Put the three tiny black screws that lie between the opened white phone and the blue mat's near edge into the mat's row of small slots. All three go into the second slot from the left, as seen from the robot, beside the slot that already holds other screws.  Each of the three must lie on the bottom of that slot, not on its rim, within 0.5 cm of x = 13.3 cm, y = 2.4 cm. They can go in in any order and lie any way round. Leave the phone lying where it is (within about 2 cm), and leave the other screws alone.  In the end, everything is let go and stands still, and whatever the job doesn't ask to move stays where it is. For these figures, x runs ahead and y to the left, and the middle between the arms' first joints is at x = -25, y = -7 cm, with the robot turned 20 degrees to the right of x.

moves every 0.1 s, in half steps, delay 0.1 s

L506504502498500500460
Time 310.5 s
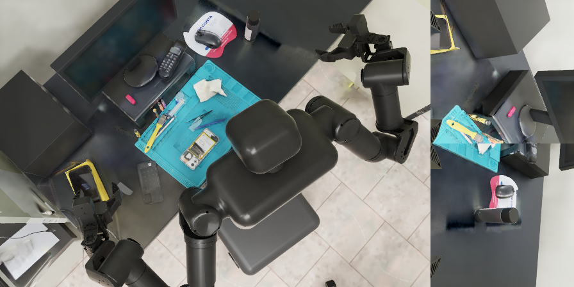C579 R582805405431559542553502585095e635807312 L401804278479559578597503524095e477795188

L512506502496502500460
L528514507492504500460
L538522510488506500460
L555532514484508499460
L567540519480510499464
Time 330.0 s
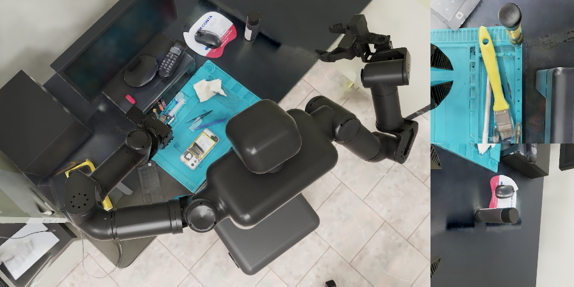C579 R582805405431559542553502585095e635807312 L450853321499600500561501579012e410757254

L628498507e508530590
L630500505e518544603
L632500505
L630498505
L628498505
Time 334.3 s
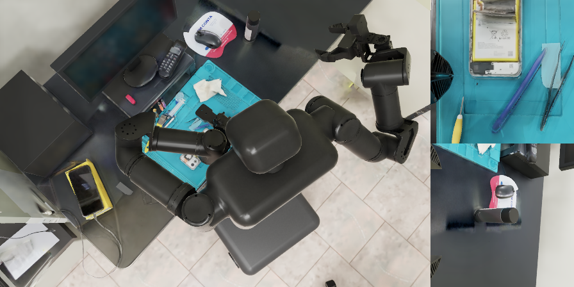C579 R582805405431559542553502585095e635807312 L503856323500600499563501578001e429775300

L380480503
L378490501
L374494499
L370494501
L370494501
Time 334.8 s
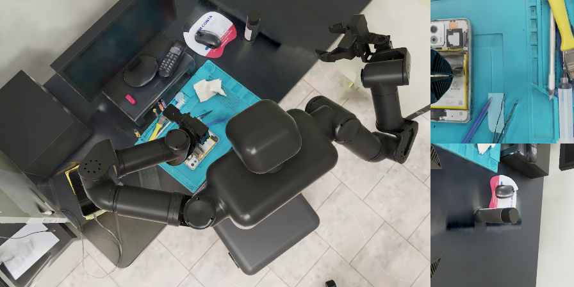C579 R582805405431559542553502585095e635807312 L475853322501600499563500578001e413764272

L370496501
L382500503
L394502504
L424516503
L448530504
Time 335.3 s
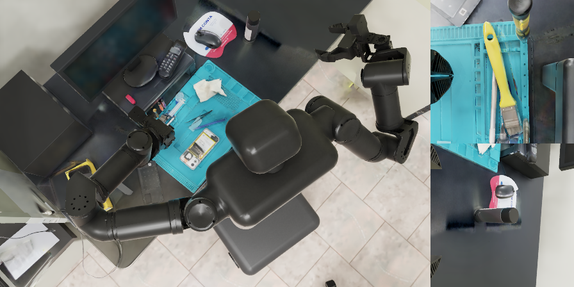C579 R582805405431559542553502585095e635807312 L447855320501600500562500578001e410760251

L478530503
L490522502
L498508504
L498500504
L500496506
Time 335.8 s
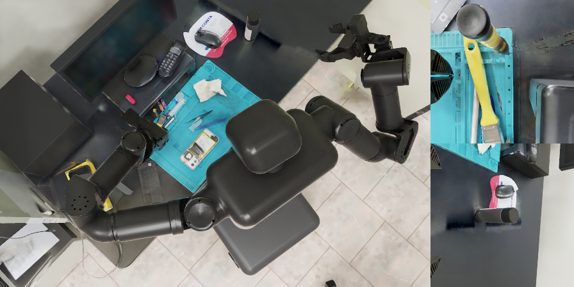C579 R582805405431559542553502585095e635807312 L442860320501600500562500579001e410761250

L500496506
L500498506
L498498506
L498498506
L500498504
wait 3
L500502500
L500508500
L502512500
L500516498
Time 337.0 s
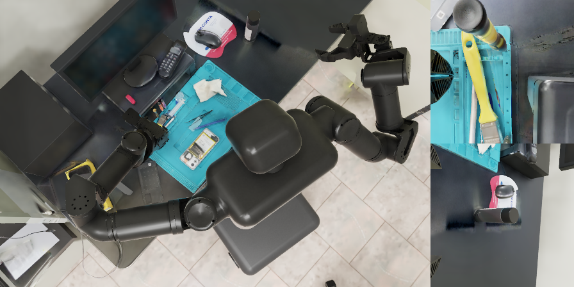C579 R582805405431559542553502585095e635807312 L442861321500600501562499578001e410761250

L500512498
L500510496
L500506498498500500514
L498504498498500500512
L498502498500500500509
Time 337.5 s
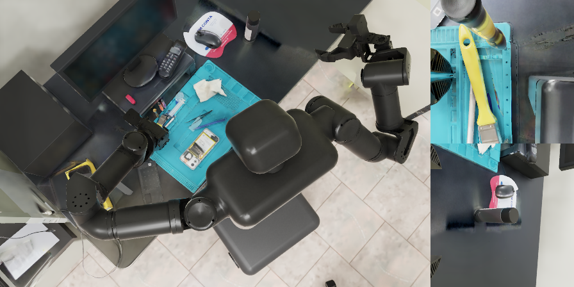C579 R582805405431559542553502585095e635807312 L442863321500600500562500578007e410762251

hold
hold
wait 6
L500494500
L500488500
L500474502
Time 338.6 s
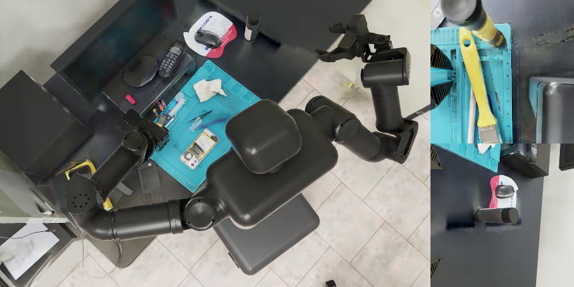C579 R582805405431559542553502585095e635807312 L442863321501600500562500578012e410762251

L498462504500504502500
L516456509500516502500
L532454511502526500500
L559468518502542500500
L573482521502550502500
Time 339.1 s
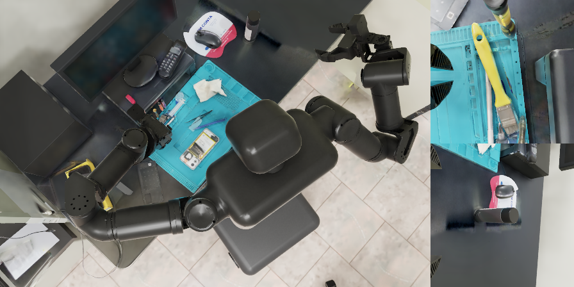C579 R582805405431559542553502585095e635807312 L447854321501600500573500569012e410759253

L585492521500560500500
L585496521500564500500
L583498523502570502500
L585498519500572500500
L585498519500572500500
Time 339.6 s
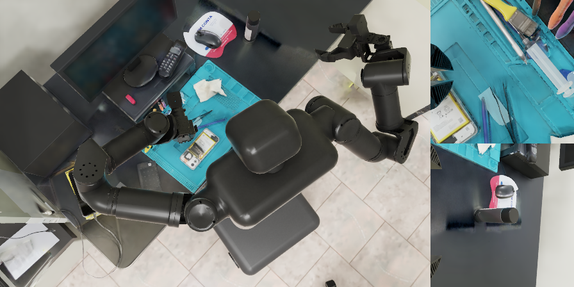C579 R582805405431559542553502585095e635807312 L469853326500600500598500519012e413756275

L583498523502572500500
L585500523500568500500
L583498523500564500500
L577502521502554500500
L569506519502548500500
